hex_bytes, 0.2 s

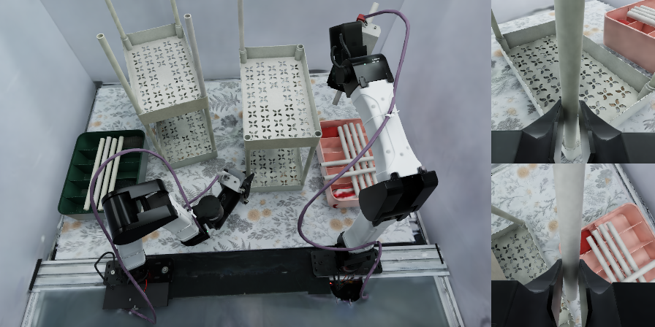R 251 604 592, 33 62 72, 90 3 -43, 14. L -9 811 424, 54 -6 84, 84 0 -54, 15. Camera 929, -2 87 49, 100 2 0

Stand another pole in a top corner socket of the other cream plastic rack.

98E73B7C49949B673CFFF800800800800800800FFF
